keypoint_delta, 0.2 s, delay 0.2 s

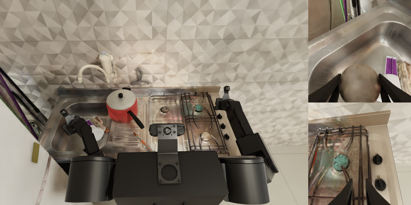R 392 822 778, -10 66 74, 99 14 1, 19. L -494 866 646, -63 62 48, 61 0 79, 56. Camera 1092, 0 72 69, 100 0 0

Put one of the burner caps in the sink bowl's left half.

R500500500495499500504500500 L474540514491523455540523518
